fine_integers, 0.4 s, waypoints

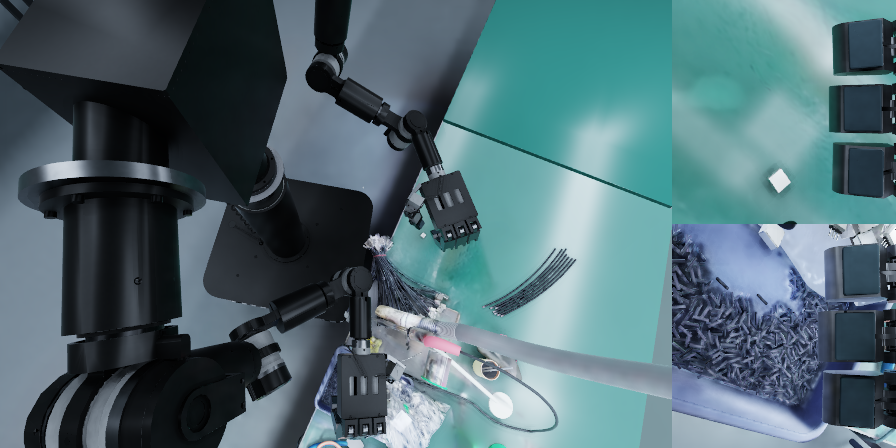R 353 -449 40, -13 -3 -99, 45 89 -8, 23, tips -111 -69 127, -97 -96 122, -72 -113 122, -50 -132 117. L 458 -1 71, 0 12 -99, 92 -38 -5, 29, tips -112 68 129, -100 102 127, -77 121 127, -53 138 119. Base. Camera 253 -312 920, -6 31 -95, 98 19 0
35302,-44868,3999,-7030,-29329,860,2289,-11057,-6937,12747,-9658,-9567,12165,-7204,-11277,12152,-5002,-13220,11674,45801,-52,7122,-25289,-16870,-972,2891,-11237,6796,12906,-10004,10180,12696,-7681,12111,12739,-5310,13823,11925,0,0,0

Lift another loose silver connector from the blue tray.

34104,-45471,3462,-7791,-28498,4614,2203,-11043,-6982,12708,-9673,-9586,12172,-7215,-11292,12156,-4975,-13172,11607,45800,-42,7123,-25290,-16880,-969,2834,-11263,6843,12866,-9989,10158,12678,-7653,12073,12721,-5286,13787,11910,-1,-1,5
